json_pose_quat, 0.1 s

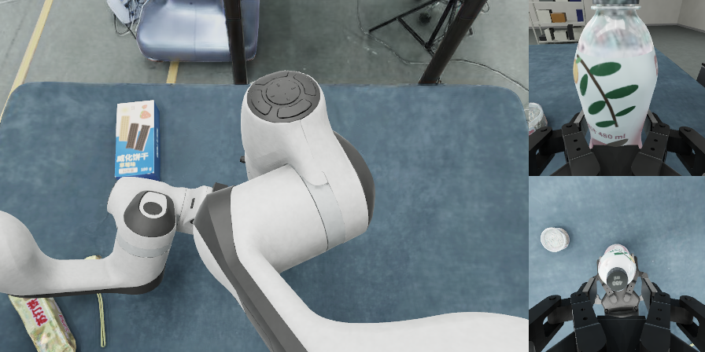R 422 -19 250, 0 -1 -100, -98 22 0, 51. L 425 -15 88, -11 -93 -34, -99 12 0, 61. Camera 215 -7 867, 40 2 -92, 2 -100 -1
{"right": {"position": [0.422, -0.019, 0.250], "rotation": [0.004, 0.626, -0.779, 0.001], "gripper": 0.051}, "left": {"position": [0.425, -0.015, 0.088], "rotation": [0.427, 0.544, -0.614, 0.381], "gripper": 0.061}}

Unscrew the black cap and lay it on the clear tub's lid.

{"right": {"position": [0.426, -0.019, 0.236], "rotation": [-0.001, 0.628, -0.778, 0.001]}, "left": {"gripper": 0.021}}
